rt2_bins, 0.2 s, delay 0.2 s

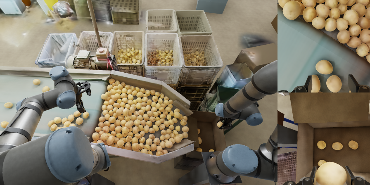R 281 -531 -121, -15 24 -96, 97 -17 -19, 49. L 363 370 115, -2 -3 -100, -93 -37 3, 64. Camera -123 36 950, 56 -1 -83, -6 -100 -3

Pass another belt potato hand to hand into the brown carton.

0 128 128 114 124 130 129 230 128 128 127 128 128 128 69
